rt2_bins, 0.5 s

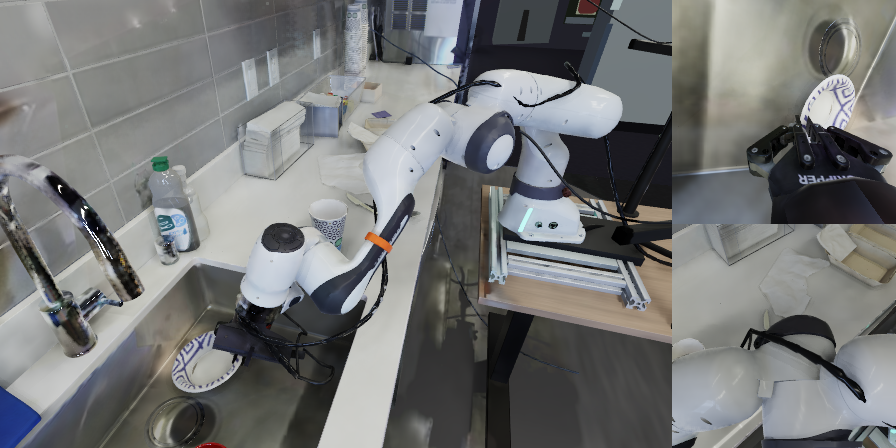R 572 619 45, 33 11 -94, 89 28 35, 14. Camera 214 1039 742, 26 -78 -57, -95 -32 0

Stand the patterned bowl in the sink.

0 123 125 147 128 128 128 163
